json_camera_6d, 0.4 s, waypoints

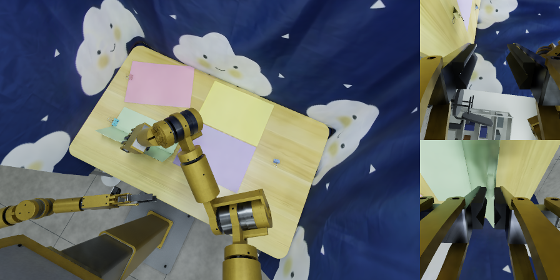R -312 5 788, -55 5 83, -40 86 -32, 9. L -214 210 768, 100 -8 2, -1 -38 -92, 37. Camera 893, 1 -24 -97
{"right": {"position": [-0.312, 0.005, 0.788], "rotation": [0.730, 0.507, 0.458, -0.400, 0.860, -0.316], "gripper": 0.009}, "left": {"position": [-0.214, 0.210, 0.768], "rotation": [-0.085, -0.921, 0.380, -0.010, -0.381, -0.925], "gripper": 0.037}}

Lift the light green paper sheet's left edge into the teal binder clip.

{"right": {"position": [-0.332, 0.067, 0.840], "rotation": [0.719, 0.539, 0.439, -0.398, 0.837, -0.375], "gripper": 0.003}, "left": {"position": [-0.214, 0.210, 0.768], "rotation": [-0.086, -0.920, 0.383, -0.008, -0.384, -0.923], "gripper": 0.038}}
